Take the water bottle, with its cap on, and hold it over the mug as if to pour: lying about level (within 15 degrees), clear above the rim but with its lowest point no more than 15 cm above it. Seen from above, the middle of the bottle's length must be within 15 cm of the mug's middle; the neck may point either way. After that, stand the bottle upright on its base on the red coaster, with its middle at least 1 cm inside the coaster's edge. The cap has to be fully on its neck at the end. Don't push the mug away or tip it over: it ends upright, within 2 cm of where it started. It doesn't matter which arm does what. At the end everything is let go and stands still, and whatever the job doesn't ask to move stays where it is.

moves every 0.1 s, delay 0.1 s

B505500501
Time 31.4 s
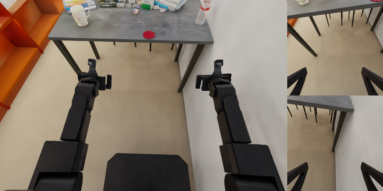C561 R579629352514553584599485493097e579605234 L442630355497554584599513496099e430606238

B510501504
B515501506
B519501507
B520501507
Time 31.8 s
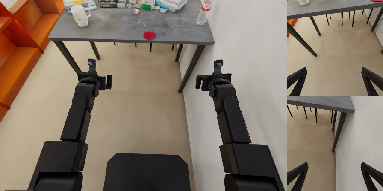C561 R581628351513553584599485495097e582604233 L443629351495554584599513497099e434605234

B520501507
B520502507
B520502507
B520502508
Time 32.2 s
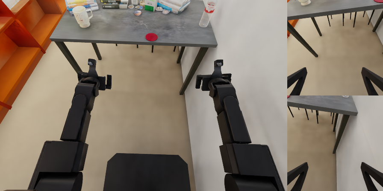C561 R581631355513553584599485495097e582607237 L444632356495554584599513497099e434608238

B520502508
B520502508
B520502507
B520502507
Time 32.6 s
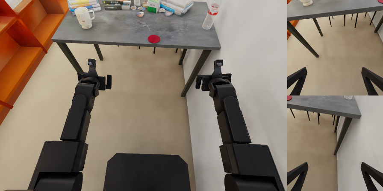C561 R583628351513553584599485494097e583604233 L445629353496554584599513496099e435605236

B520501508
B521501507
B521501508
B521502507
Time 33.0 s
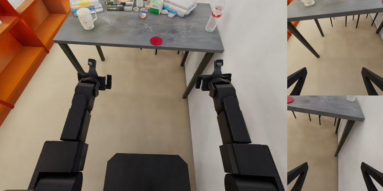C560 R582630353513553584599485495097e583606235 L445631354495554584599513497099e435607236

B521502508
B520502508
B520502508
B520502507
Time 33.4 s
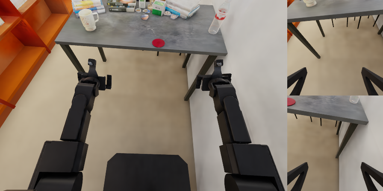C561 R580629352513553584599485495097e581606234 L442630353496554584599513497099e432606236

B520502507
B520502507
B520502508
B520502508
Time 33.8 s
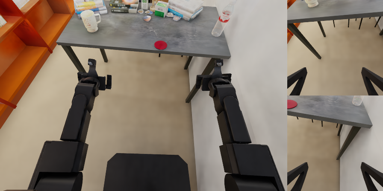C561 R579627351514553584599485494097e580603234 L442628354496554584599513496099e431604236

B520501508
B520501508
B520501507
B521502507
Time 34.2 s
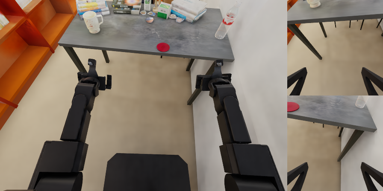C560 R582626355513553584599485494097e583603237 L445628357496554584599513497099e434604239

B521502507
B521502508
B520502508
B520502508
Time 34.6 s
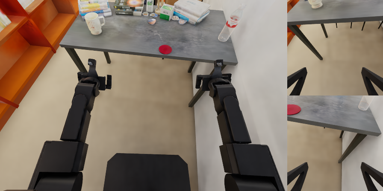C561 R582629352513553584599485494097e582606234 L444630353496554584599513497099e434606236

B520502507
B520502507
B520502507
B520501508
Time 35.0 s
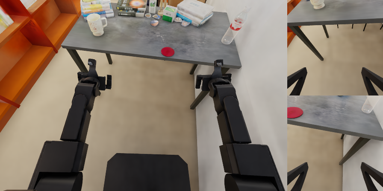C561 R582630353513553584599485495097e584606235 L445631353495554584599513498099e435607236

B520501508
B520501508
B521502508
B521502507
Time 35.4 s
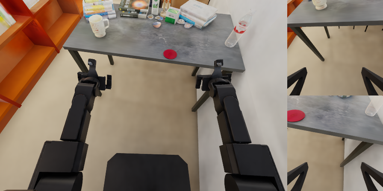C561 R581629351513553584599485494097e582606233 L443630352496554584599513497099e433606235

B521502507
B521502507
B520502507
B520502508
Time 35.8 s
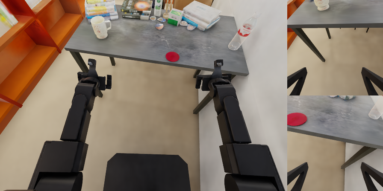C561 R580632350513553584599485494097e580609232 L442633351496554584599513497099e432609234

B520502508
B520501508
B520501508
B520501508
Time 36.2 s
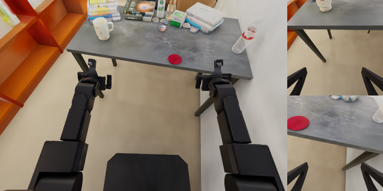C562 R582629348512553584599485495097e584606230 L445630348495554584599513498099e436606231

B520502507
B521502507
B521502507
B521502508
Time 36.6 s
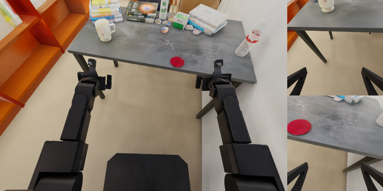C561 R581629349513553584599485494097e582606231 L444630350496554584599513497099e433606233

B521501508
B520501508
B520501508
B520502507
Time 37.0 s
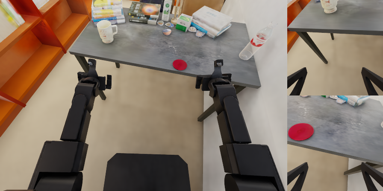C561 R579630351513553584599485494097e580606233 L442631352496554584599513497099e432607235

B520502507
B520502507
B520502507
B520502508
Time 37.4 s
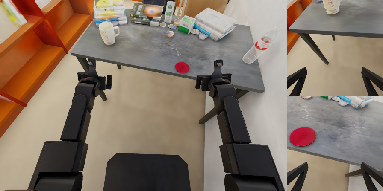C561 R578630348513553584599485495097e579607231 L441631349495554584599513497099e431607232

B521501508
B521501508
B521501508
B521502507
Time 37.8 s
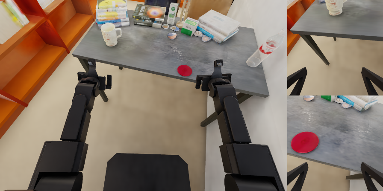C562 R582629349514553584599485494097e582606231 L444630351496554584599513496099e433607234

B520502507
B520502507
B520502508
B520501508
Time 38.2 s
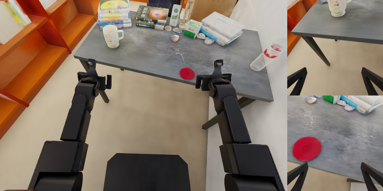C561 R582630349514553584599485494097e582607232 L444631352496554584599513496099e433607234

B521501508
B521501508
B521502507
B521502507
